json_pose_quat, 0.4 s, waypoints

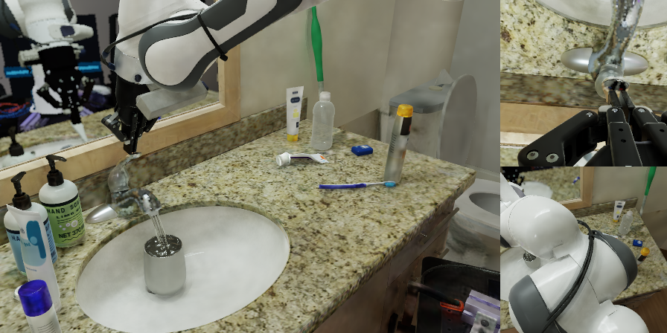R 773 -40 163, 32 -9 -94, 28 96 0, 7. Camera 246 626 527, 33 -83 -45, -93 -37 0
{"arm": {"position": [0.773, -0.040, 0.163], "rotation": [0.164, 0.139, 0.976, -0.022], "gripper": 0.007}}

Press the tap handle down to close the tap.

{"arm": {"position": [0.749, -0.033, 0.131], "rotation": [0.168, 0.148, 0.974, -0.025], "gripper": 0.008}}
